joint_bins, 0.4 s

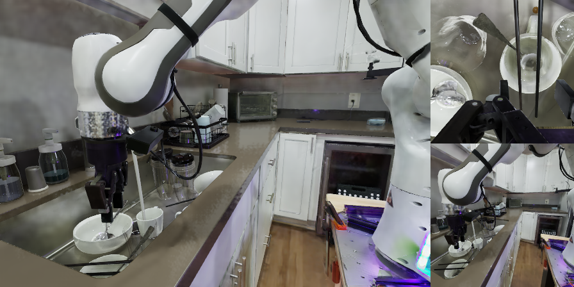R joints 15 28 5 -109 -6 139 2, 602 209 28, 3 0 -100, -38 93 -1, 52. Camera 239 534 278, 35 -91 -23, -93 -36 0

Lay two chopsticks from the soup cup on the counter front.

130 137 129 134 128 124 128 150
